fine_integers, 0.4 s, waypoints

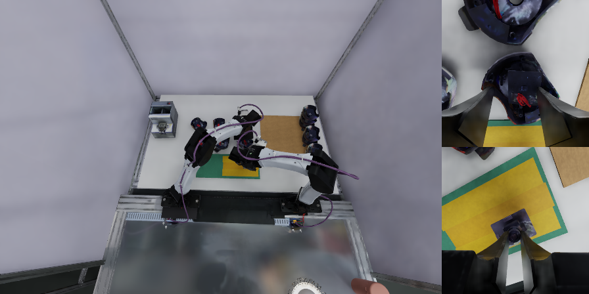R 193 -47 87, 53 -16 -83, -43 -90 -10, 15. L 371 -21 57, 48 -4 -87, 6 -100 8, 54. Camera -182 57 966, 47 5 -88, 4 -100 -3
19268,-4665,8691,28893,-7039,8927,1475,37140,-2106,5668,29792,1178,7685,5358

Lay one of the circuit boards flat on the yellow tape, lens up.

18891,-6824,5998,28050,-6580,9281,0,37898,-2759,8234,29263,918,9015,5444
